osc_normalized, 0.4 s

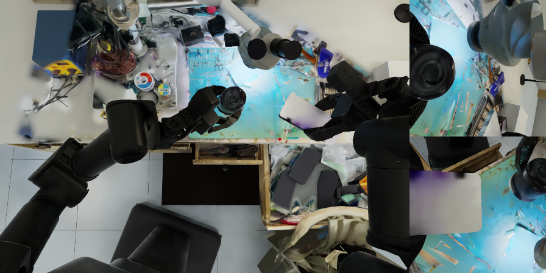R 561 -259 141, -14 38 -91, 96 -18 -22, 80. L 546 -39 110, 70 -50 -52, -58 -81 0, 68. Camera 314 -31 849, 15 4 -99, 35 -94 2

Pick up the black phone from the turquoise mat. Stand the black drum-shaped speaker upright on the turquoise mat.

[0.001, -0.002, 0.005, 0.000, 0.000, 0.000, 0.17, 0.261, -0.551, -0.216, -0.004, 0.002, -0.141, 0.43]
